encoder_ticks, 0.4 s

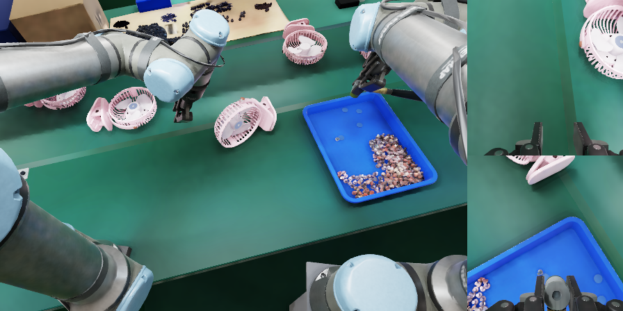R joints -87 -92 -110 -66 108 -79, 493 -330 213, 5 34 -94, 99 -15 0, 24. L joints -108 -92 -116 -68 115 -128, 406 148 168, 4 45 -89, 95 26 18, 32. Camera -90 -110 776, 52 12 -85, 12 -99 -6
1056,1002,800,1299,3280,1152,24,814,996,730,1273,3352,593,32

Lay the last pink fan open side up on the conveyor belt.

1056,1002,800,1299,3280,1152,0,575,963,742,1340,3503,680,32
